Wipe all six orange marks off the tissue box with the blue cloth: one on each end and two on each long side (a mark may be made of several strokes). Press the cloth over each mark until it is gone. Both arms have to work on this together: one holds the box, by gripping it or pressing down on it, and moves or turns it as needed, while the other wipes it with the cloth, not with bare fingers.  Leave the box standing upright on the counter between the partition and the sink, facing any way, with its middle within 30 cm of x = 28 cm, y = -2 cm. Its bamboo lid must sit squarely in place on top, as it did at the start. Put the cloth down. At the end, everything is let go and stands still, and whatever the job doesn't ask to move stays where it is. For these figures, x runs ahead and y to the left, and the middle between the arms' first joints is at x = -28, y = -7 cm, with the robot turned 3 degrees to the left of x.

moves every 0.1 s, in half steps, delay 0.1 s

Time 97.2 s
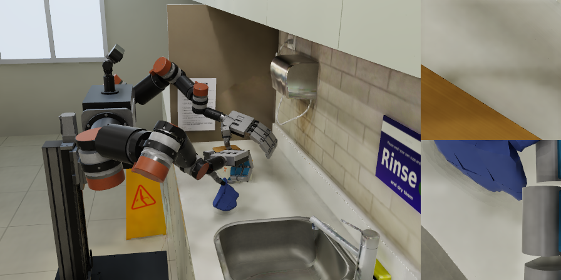C520 R520682626505599491412500453000e474600530 L541681712513592537599488493144e458610785

hold
hold
hold
hold
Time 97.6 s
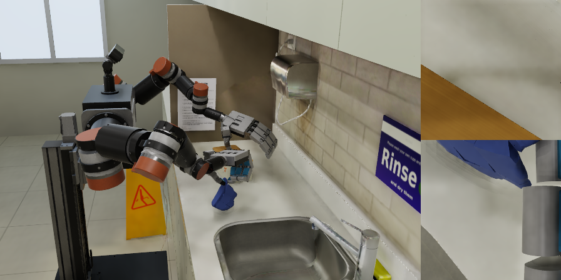C520 R520682626505599491412500453000e474600530 L541681712513592537599488493144e458610785

hold
hold
hold
hold
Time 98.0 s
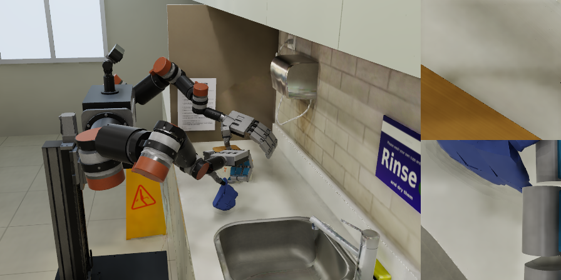C520 R520682626505599491412500453000e474600530 L541681712513592537599488493144e458610785

hold
hold
hold
hold
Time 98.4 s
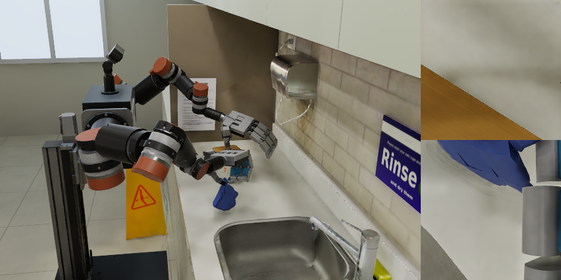C520 R520682626505599491412500453000e474600530 L541681712513592537599488493144e458610785

hold
hold
hold
hold
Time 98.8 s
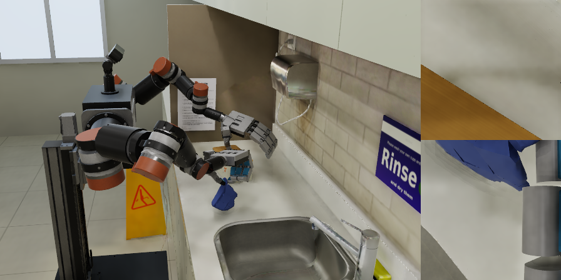C520 R520682626505599491412500453000e474600530 L541681712513592537599488493144e458610785

hold
hold
hold
hold
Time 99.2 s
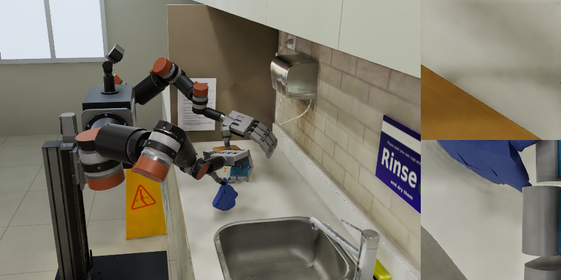C520 R520682626505599491412500453000e474600530 L541681712513592537599488493144e458610785

hold
hold
hold
hold
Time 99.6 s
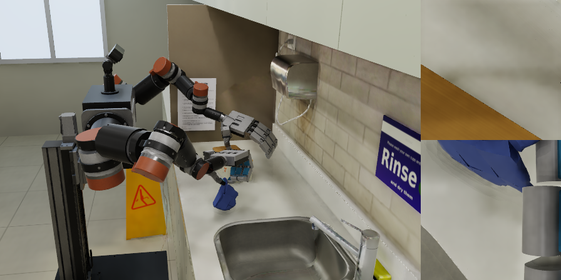C520 R520682626505599491412500453000e474600530 L541681712513592537599488493144e458610785

hold
hold
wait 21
R506508503498498500500
R511514508494498499500
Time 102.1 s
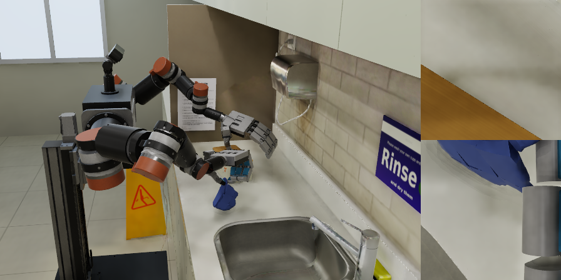C520 R520682626505599490412500452000e475600531 L541681712513592537599488493144e458610785

R518518517490496497500
R523518524488494496500
R525518526484496496500
R525518526482496495500
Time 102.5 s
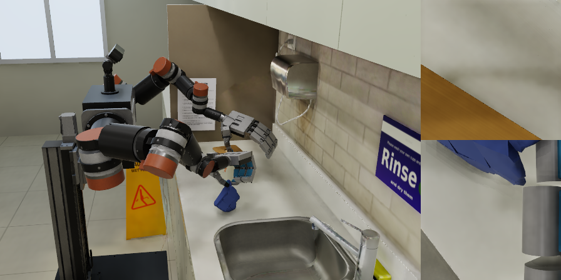C520 R525686630508598481413498450000e479600539 L541681712513592537599488493144e458610785

R522518528482496495500e520492555
R520518529482498495500e518490559
R518520531480498495500
R520520531480496495500
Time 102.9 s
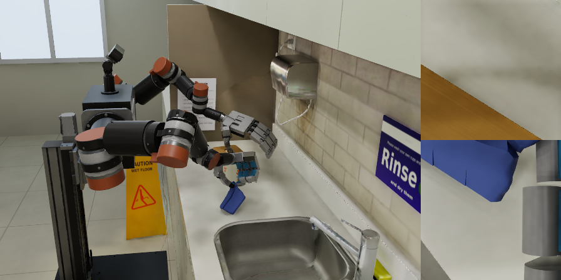C520 R530691636512594467414494449000e482597553 L541681712513592537599488493144e458610785

R516520531479496493500
R511522532477496493500
R510520532481496493500
R508518527483496491500
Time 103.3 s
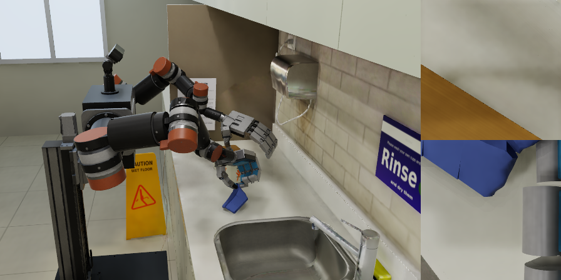C520 R533695642518587454415490448000e483593570 L541681712513592537599488493144e458610785

R505514521485498494500
R504510517488498496500
R503506510
hold
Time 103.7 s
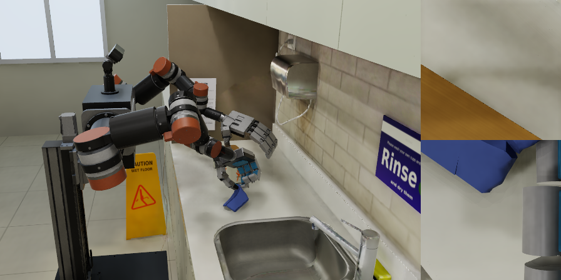C520 R534698646521582447416488448000e481592581 L541681712513592537599488493144e458610785

hold
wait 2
R500504500496500497500
R502508500493500495500
R502510502489500490500
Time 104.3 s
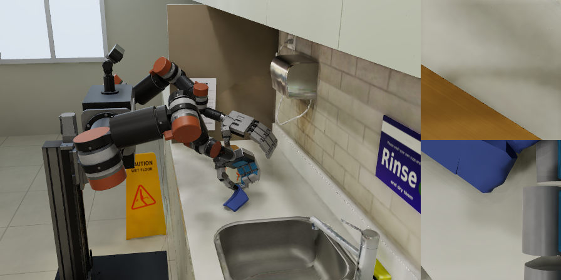C520 R534699646523580445415488448000e480592586 L541681712513592537599488493144e458610785

R502514502486500488500
R504514503484498488500
R504512503482498485500
R499510504484496486500
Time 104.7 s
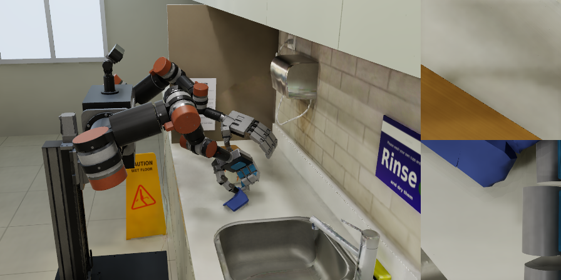C520 R535702646530570436414491449000e476592598 L541681712513592537599488493144e458610785

R499508504486496488500
R502508502489498490500
R502506502491498491500
R500502500497498495500
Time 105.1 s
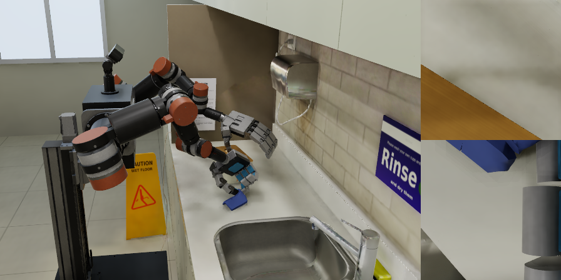C520 R535703646537561430415493448000e471593607 L541681712513592537599488493144e458610785

hold
hold
hold
hold
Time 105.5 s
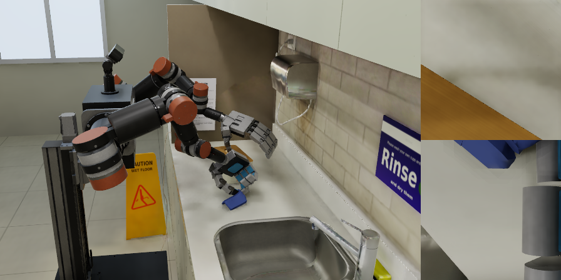C520 R535703646538561431415493448000e470593608 L541681712513592537599488493144e458610785

R500500500500500500514
R500500500500500500510
hold
hold
hold
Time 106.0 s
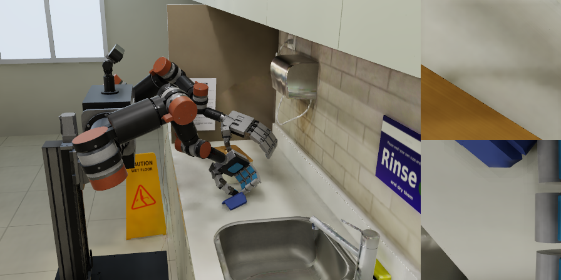C520 R535703646538561431415493448010e470593608 L541681712513592537599488493144e458610785

hold
R500500500500500500512
R500500500500500500512
R500500500500500500505
hold
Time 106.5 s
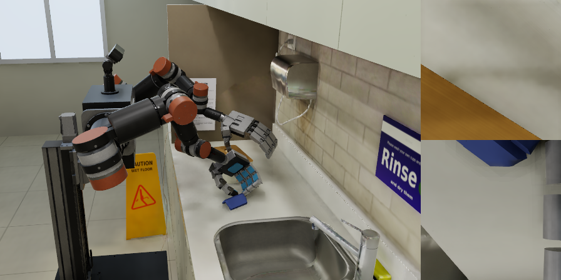C520 R535703646538561431415493448019e470593608 L541681712513592537599488493144e458610785

hold
hold
R500494500
R500488500
R500476500
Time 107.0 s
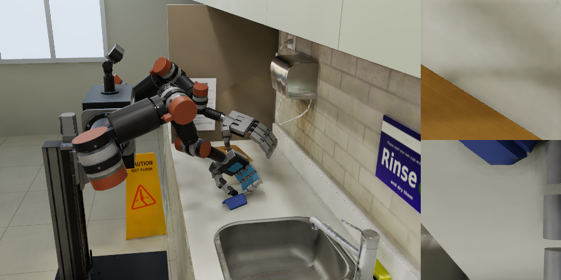C520 R535702646538561431415494448019e470591608 L541681712513592537599488493144e458610785

R500466500
R500458500
R500454500
R502472500504500499500
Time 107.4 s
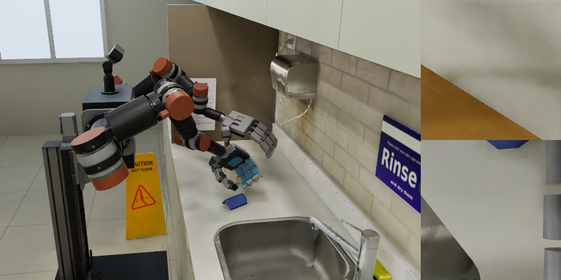C520 R535694646538561431415493448019e468587605 L541681712513592537599488493144e458610785

R500490498510500497500
R499496496519500495505
R497496495525500494505
R495496493527502496505
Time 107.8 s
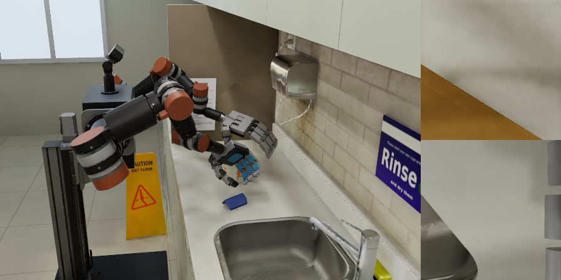C520 R535692646541569440415504447022e470586599 L541681712513592537599488493144e458610785

R497496493527504496500
R497496493527506494505
R495496493527508494500
R495496495527512494505
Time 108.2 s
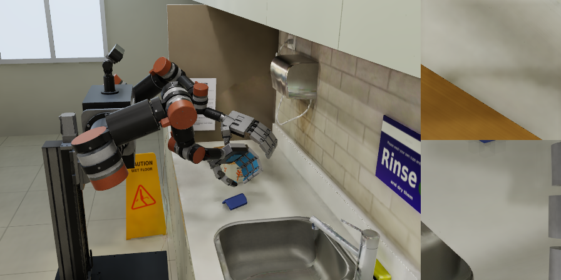C520 R534690645542578454414519453027e477590590 L541681712513592537599488493144e458610785

R495498495529516494500e535538471
R492498497529520494505e536546477
R492500497531522494500
R492500497531526492505
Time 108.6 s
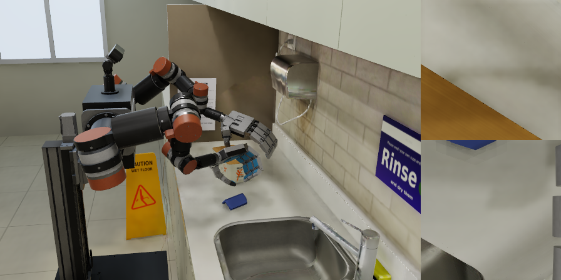C520 R534688645542584465410532469032e483597587 L541681712513592537599488493144e458610785

R493502495529530494500
R490504499529532494505
R490504499529534494500e529588512
R490508501527534496505e525594506
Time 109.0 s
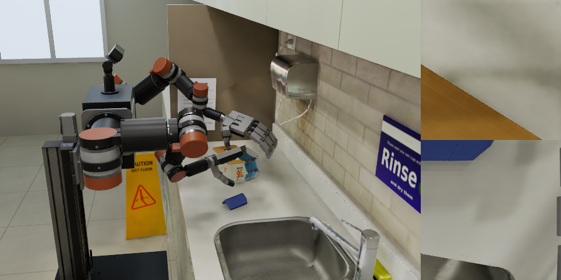C520 R533687643540588475409542500037e488611591 L541681712513592537599488493144e458610785

R490510497527536498500
R488510496526536500505
R490508497524534501500e507580507
R491508495521530505505e507576491
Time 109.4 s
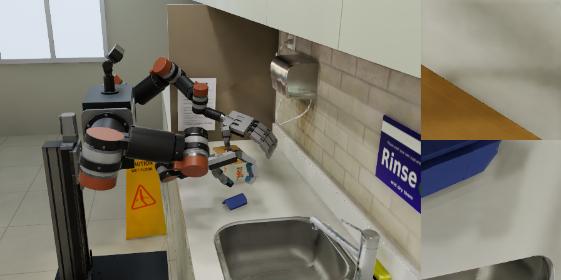C520 R531688643537591483416540536043e491629594 L541681712513592537599488493144e458610785

R489512490521528509500
R489508490518524513505
R487506492518518515500e504534484
R488504488515514518505e506530471
